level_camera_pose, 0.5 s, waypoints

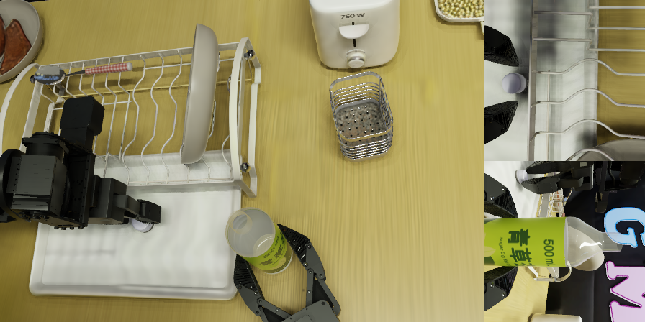R -144 649 141, -46 1 89, 89 1 46, 61. L -356 686 194, 0 100 7, 100 0 -4, 48. Camera 718, -24 90 37, 97 26 0
R464662285454501589589501546061 L411671299500600507600500496048

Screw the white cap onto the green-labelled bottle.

R464663285454501589589500546021 L411672299500600507600500496000
